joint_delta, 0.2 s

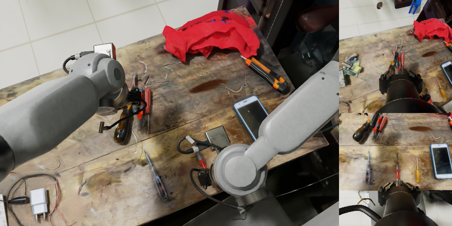R joints -5 64 -82 110 129 18 73, 269 -27 20, 21 -2 -98, -13 -99 -1, 13. L joints -24 -62 92 -83 -127 31 -22, 517 60 85, 17 -24 -96, -43 -89 15, 26. Camera 129 172 941, 34 -20 -92, -50 -86 0

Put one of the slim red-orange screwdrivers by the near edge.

R510508487492509506494513 L497479513526489496512499
